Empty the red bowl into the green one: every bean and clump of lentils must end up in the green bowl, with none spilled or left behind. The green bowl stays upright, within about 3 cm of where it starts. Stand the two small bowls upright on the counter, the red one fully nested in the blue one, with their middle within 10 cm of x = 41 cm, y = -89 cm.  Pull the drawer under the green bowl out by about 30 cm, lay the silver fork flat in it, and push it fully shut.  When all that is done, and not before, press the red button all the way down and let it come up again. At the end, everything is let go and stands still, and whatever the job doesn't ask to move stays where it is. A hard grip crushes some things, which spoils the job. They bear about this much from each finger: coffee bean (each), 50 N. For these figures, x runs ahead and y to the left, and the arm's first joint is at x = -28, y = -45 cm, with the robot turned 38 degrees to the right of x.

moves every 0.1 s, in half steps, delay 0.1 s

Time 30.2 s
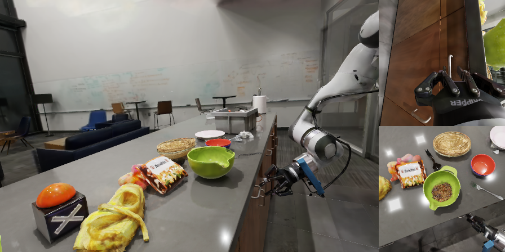C510 R567604427411545493455414524041e649469386

R471528519504504502500
R469528518506506501500
R473526517506506501500
R478524518506504501500
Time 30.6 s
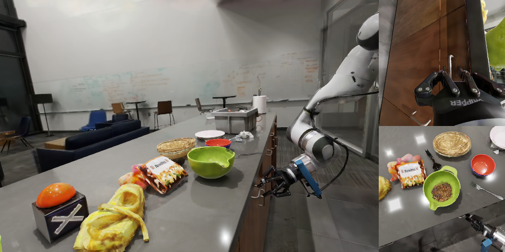C510 R565606428411545493455414524041e649470387

R484520518504504502500
R487520519504504502500
R488518517504504502500
R488518517504504502500
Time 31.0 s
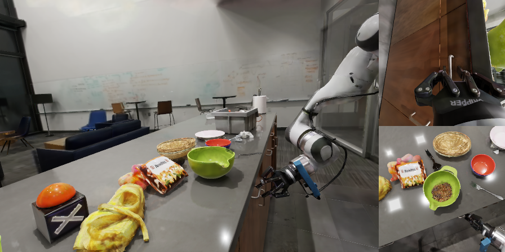C510 R564606428411545493455414524041e648471387

R489516515
R491512510
R495508507
hold
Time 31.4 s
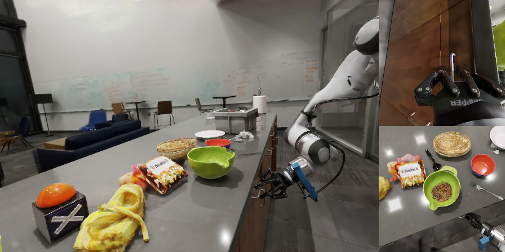C510 R562609430410544495456413523041e648474389

R501498502
R503494500
R504494499
R503494497
R503494497
R503494497
R502496496
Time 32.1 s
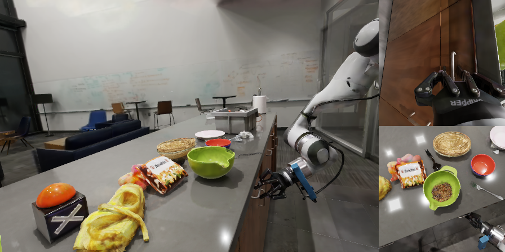C510 R562609430410544496456413523041e649475389

R503496495
R502496496
R502496496
R502496496
R502496496
R502498496
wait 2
